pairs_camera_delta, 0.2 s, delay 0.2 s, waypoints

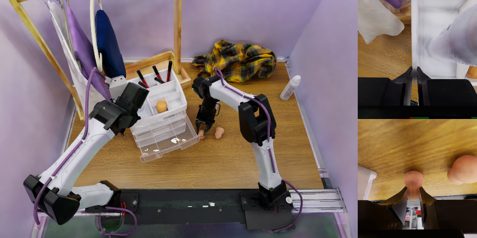R 103 57 1027, -9 69 72, 95 27 -14, 22. L -191 -12 831, -27 -23 94, 93 -33 19, 8. Camera 958, 0 -50 -87

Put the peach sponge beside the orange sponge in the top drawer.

R: position x=+16 y=-41 z=-66 rotation rx=+9.3 ry=-4.6 rz=-2.5 grip=-5 | L: position x=+1 y=+2 z=+2 rotation rx=-0.6 ry=+0.2 rz=+0.0 grip=-8
